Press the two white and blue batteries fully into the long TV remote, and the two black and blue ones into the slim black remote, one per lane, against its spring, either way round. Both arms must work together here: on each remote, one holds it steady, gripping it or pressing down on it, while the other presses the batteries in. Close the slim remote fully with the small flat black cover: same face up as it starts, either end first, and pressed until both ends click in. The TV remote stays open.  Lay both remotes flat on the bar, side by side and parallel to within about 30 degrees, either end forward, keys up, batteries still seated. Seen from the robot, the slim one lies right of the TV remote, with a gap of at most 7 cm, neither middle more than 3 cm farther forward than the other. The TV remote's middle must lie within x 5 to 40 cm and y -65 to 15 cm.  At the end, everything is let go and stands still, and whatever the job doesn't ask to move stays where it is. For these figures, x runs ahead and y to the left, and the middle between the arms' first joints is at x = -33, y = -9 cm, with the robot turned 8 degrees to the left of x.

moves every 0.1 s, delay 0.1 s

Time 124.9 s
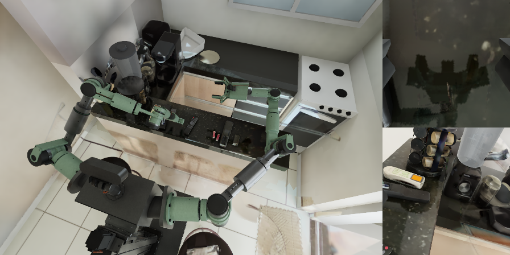C560 R530694430405519526519470593076e600695335 L471748412511590541596502471065e392640382

L450499516499486499500e477474492
L469499509499491500500e486485495
L489499504500497500500e495494498
L499499501
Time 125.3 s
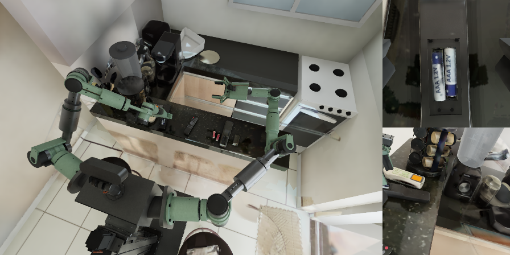C560 R530694430405519526519470593076e600695335 L454748417505591542599501487065e384630379

hold
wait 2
L500505503
L500511504500499499500
L500514504
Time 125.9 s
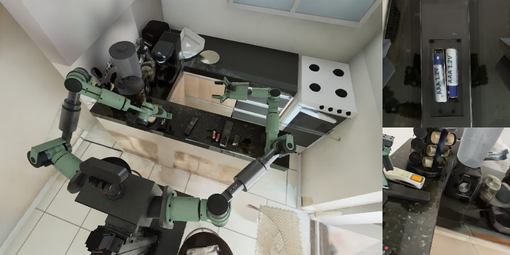C560 R530694430405519526519470593076e600695335 L453749418505591541599500488065e384631379

L500509503
L500509502
L501512502
L500509501
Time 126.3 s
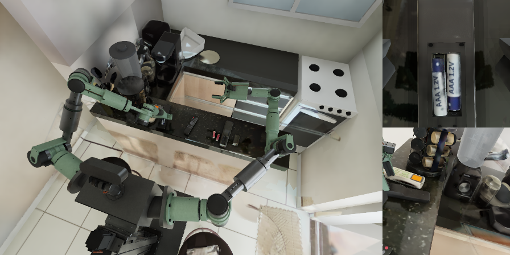C560 R530694430405519526519470593076e600695335 L454754419505591541599500488065e386632380

L500508500
L500509500
L500508499
L500506500
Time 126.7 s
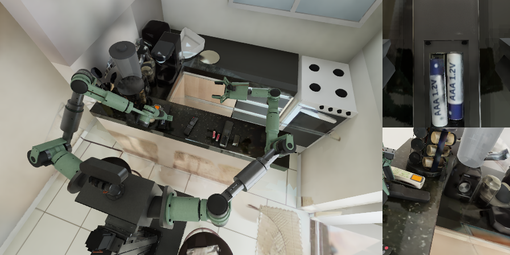C560 R530694430405519526519470593076e600695335 L453758419505591541599500488065e388634381

L500504500
L500502500
L500501500500499500492
L500500500500499500492
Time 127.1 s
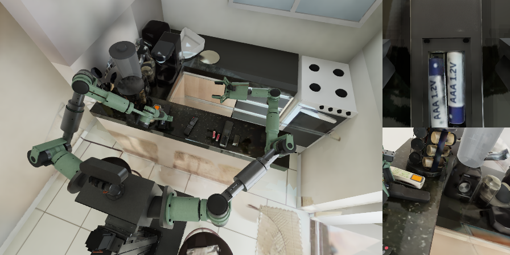C560 R530694430405519526519470593076e600695335 L453759419505591541599500488065e388635381

L500500500500500500484
L500500500500500500484
L500500500500500500484
L500500500500500500484
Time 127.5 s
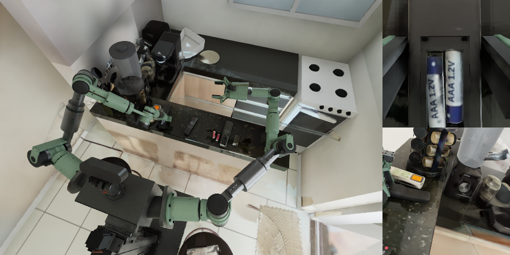C560 R530694430405519526519470593076e600695335 L453759419505591542599500489048e388635380

L500500500500500500492
L500500500500500500492
L500481500500500500492
L500461500
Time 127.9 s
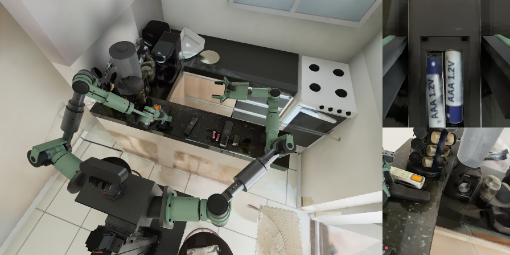C560 R530694430405519526519470593076e600695335 L453758419505591541599500489047e388634380

L505463500
L510472501
L511475502
L511475502
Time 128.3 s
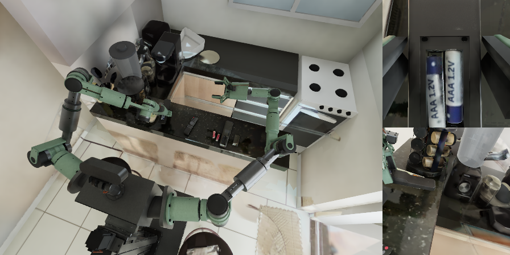C560 R530694430405519526519470593076e600695335 L456744420505591542599500488047e384631380

L507486501
L502497500
hold
hold
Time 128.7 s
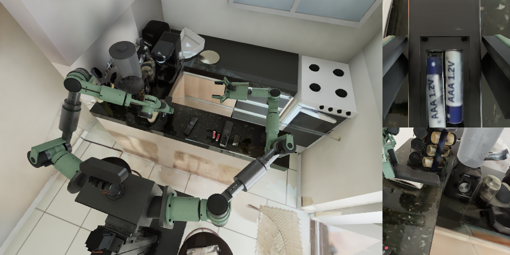C560 R530694430405519526519470593076e600695335 L459738421505591542599499489047e384630380

L509499496497497496490e499501503
L534495485489491485490e495506513
L563484475478482472490e489511525
L582464473468474462490e484517534
L589438482461469458490e479521539
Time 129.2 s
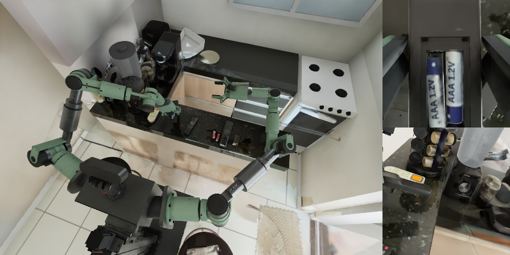C560 R530694430405519526519470593076e600695335 L478733412527594523594469513047e381634386

L584414501456467457490e478526540
L567400524455468460490e477527538
L543402543458471465490e478525532
L522420547466478473490e481520524
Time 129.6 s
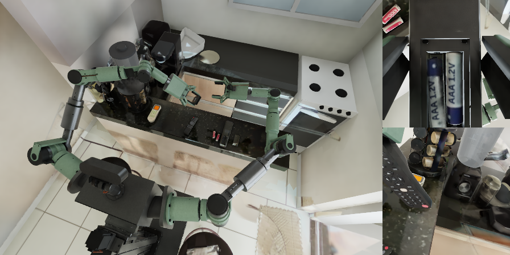C560 R530694430405519526519470593076e600695335 L511695416577564496543454578047e372644401

L508451534480488484490e489513514
L502483514493495495490e496505505
L500498502
hold
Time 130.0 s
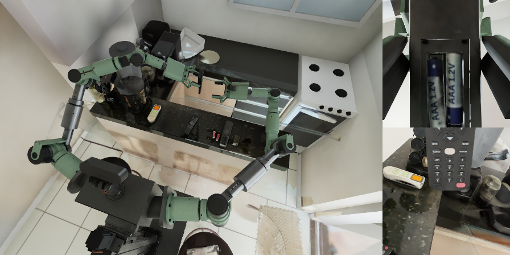C560 R530694430405519526519470593076e600695335 L515677428589546496520470593047e367649407

hold
hold
R482498504e498500502
R449495511e493501508
R444494510e491501510
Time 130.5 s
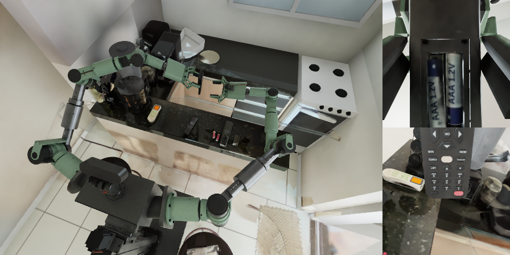C560 R524692432405519526519470593076e599695336 L515677428589546495520470593047e367649407

R473497503e495501505
R496500501
hold
hold
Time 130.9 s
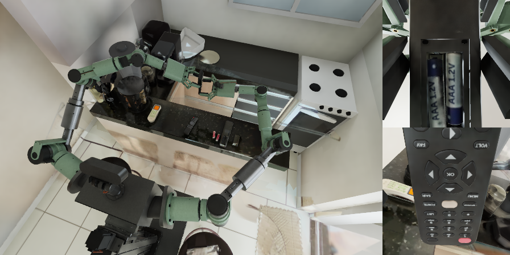C560 R513691433405519525518470593076e597695338 L515677428589546495520470593047e367649407

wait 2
R499500500
R499499500
R500500500500500500492
R500500500500500500492e497506503
R500500500500500500484e497506503
R500500500500500500484
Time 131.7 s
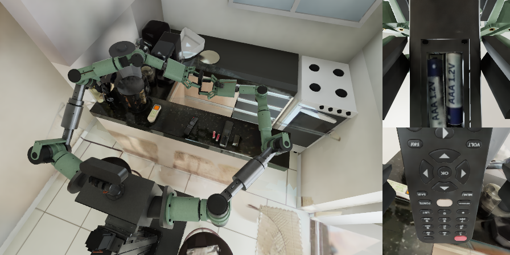C560 R513691434405519526519470593065e597696338 L515677428589546495520470593047e367649407

R499500500500500500484
R500499500500500500484
R500500500500500500484
R500500501500500500492
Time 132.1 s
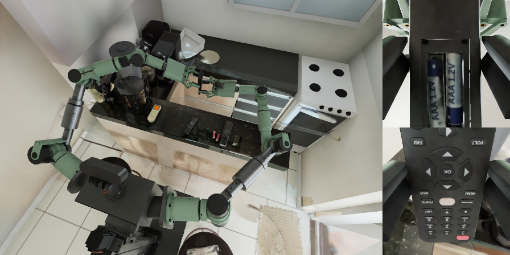C560 R513692433405519526519470593048e597696338 L515677428589546496520470593047e367649407

R500500500500500500492
R500500500500500500492
hold
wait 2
L500500500500500500518
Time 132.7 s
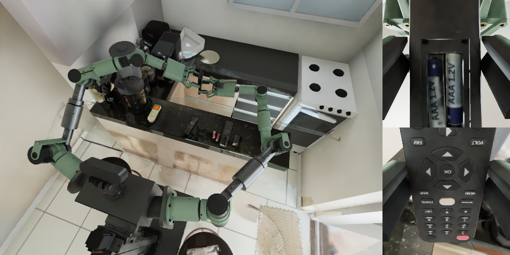C560 R513692434405519526519470593048e597697338 L515677428589546496520470593047e367649407

L500500501500500500518
L500500500500500500515
hold
hold
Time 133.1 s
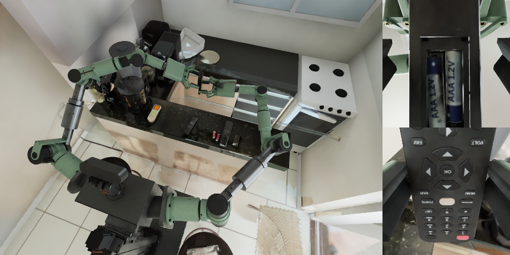C560 R513692434405519526519470593048e597697338 L515677428589546496520470593064e367648407

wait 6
L489490505e490497502
L460466515e467486504
L428442522e442477503
L410431520e430476501
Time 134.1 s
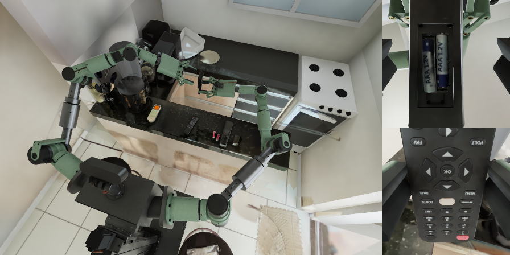C560 R513692434405519526519470593048e597697338 L503668432588547495520470593064e358645408

L414440513e434482498
L442462506e456490497
L477484502e482497498
L496497500
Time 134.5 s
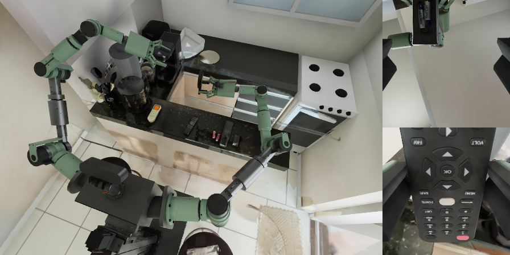C560 R513692434405519526519470593048e597697338 L474646436589545496520469593064e336638407

hold
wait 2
R491506499500498497490e496498504
R469522495501494490490e487493512
R444542488502488482490e476486521
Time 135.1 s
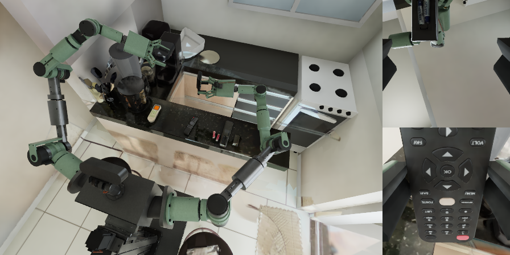C560 R510694433406523523516469594048e594695340 L473646436589546496520470593064e335638407

R428560480505483473490e463478528
R426572472508479465490e453469531
R439578470511476458490e443461530
R461575473515474454490e437455525
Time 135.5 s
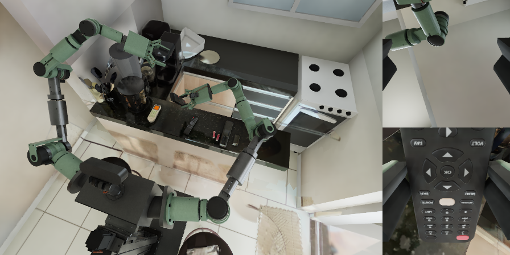C560 R482722423421562504474462589048e578685351 L473646436589546496520470593064e335638407

R486564483517475453490e435451516
R509546496518477454490e435451508
R524525508519479457490e439455501
R528505516517482462490e447462496
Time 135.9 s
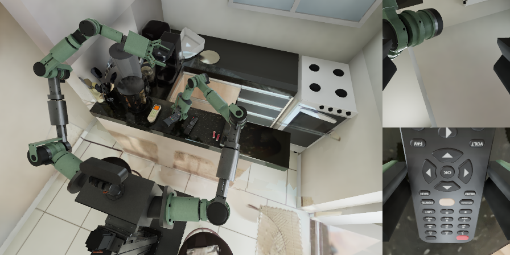C560 R479747418478597506423479561048e551666357 L473646436589546496520470593064e335638407

R524494517513487471490e458472494
R514492511508493483490e476483495
R505496504503497494490e492493498
hold
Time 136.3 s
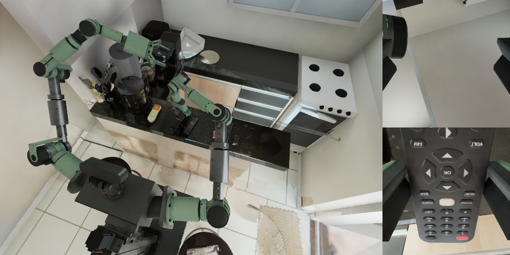C560 R487747424511597522411500545048e536655355 L473646436589546496520470593064e335638407

hold
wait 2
R500508500e501503502
R500525500e502511505
R500528500e503513506
